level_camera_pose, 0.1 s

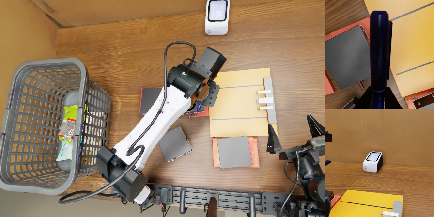R 200 659 88, -22 1 97, 97 7 22, 102. L -36 696 197, 6 98 17, 93 1 -37, 10. Camera 858, -24 95 22, 97 24 0
R550665272478501597597507522102 L491674299506598517593501463010

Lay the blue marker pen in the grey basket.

L474664300505597526589507456003
